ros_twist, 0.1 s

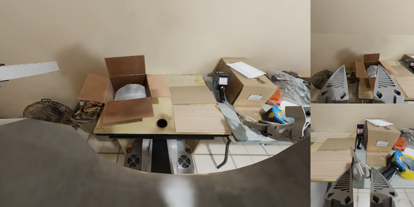R 88 -451 88, 73 1 -68, 2 -100 0, 70. L 15 338 416, 94 1 -35, 2 -100 2, 119. Base. Head 0 45. Camera -240 24 550, 70 1 -71, 1 -100 0

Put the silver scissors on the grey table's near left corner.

right_twist: {linear: {x: -0.010, y: 0.015, z: -0.075}, angular: {x: 0.01, y: 0.04, z: -0.41}}
right_gripper: {position: 0.029}
left_twist: {linear: {x: 0.000, y: 0.000, z: 0.000}, angular: {x: 0.00, y: 0.00, z: 0.00}}
left_gripper: {position: 0.119}
cmd_vel: {linear: {x: 0.000, y: 0.000}, angular: {z: 0.00}}
head: {pan: 0.00, tilt: 0.00}
